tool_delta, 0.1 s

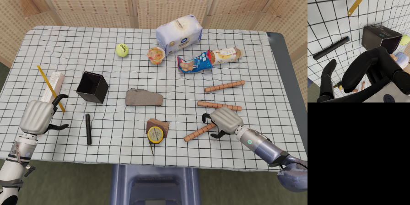R 229 681 150, -45 87 -19, -44 -3 90, 52, tips -9 84 128, -20 129 146, -22 77 84, -37 81 73, -51 82 59. L -342 593 194, 47 79 40, 7 -48 87, 101, tips 0 63 143, 11 156 147, 16 79 82, 31 83 70, 47 86 60. Camera 739, -1 93 36, 100 1 0

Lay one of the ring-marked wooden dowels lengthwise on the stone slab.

R502503505501500500497i500500500
